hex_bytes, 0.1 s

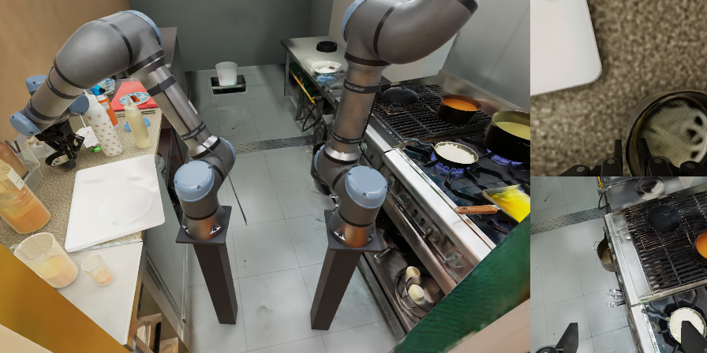R 531 30 913, 1 88 48, 100 3 -6, 88. L -803 676 874, -12 99 -2, -97 -12 -20, 17. Camera 728, 0 67 74, 100 1 0

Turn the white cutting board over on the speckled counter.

8008008008008008000008067FE7B9800800800CCA
